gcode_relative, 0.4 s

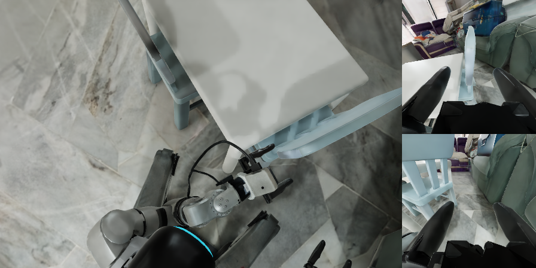R 293 -333 420, 99 0 -17, 0 -100 0, 69. L 349 -62 616, 91 -37 -19, -40 -89 -22, 77. Camera 126 -2 1304, 24 18 -95, 60 -80 0

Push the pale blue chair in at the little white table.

T1 G91 G1 X0.0 Y0.0 Z0.0 A0.0 B0.0 C0.0 S70.2
T2 G91 G1 X0.6 Y0.0 Z0.3 A0.0 B0.0 C0.0 S77.9
